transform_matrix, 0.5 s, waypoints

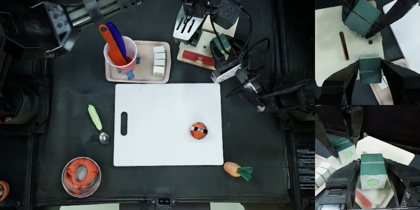R 164 -166 138, 88 45 -16, 45 -89 0, 37. L 180 -97 139, -18 -31 -93, -90 43 3, 36. Camera -99 17 713, 14 0 -99, -1 -100 0
right matrix: 0.143 0.452 0.881 0.164 0.069 -0.892 0.447 -0.166 0.987 -0.003 -0.158 0.138; gripper: 0.037
left matrix: -0.392 -0.902 -0.181 0.180 -0.847 0.431 -0.312 -0.097 0.359 0.031 -0.933 0.139; gripper: 0.036

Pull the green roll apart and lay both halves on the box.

right matrix: 0.137 0.446 0.884 0.166 0.076 -0.895 0.439 -0.167 0.988 0.007 -0.157 0.134; gripper: 0.020
left matrix: -0.402 -0.897 -0.182 0.181 -0.842 0.440 -0.311 -0.097 0.359 0.028 -0.933 0.137; gripper: 0.020
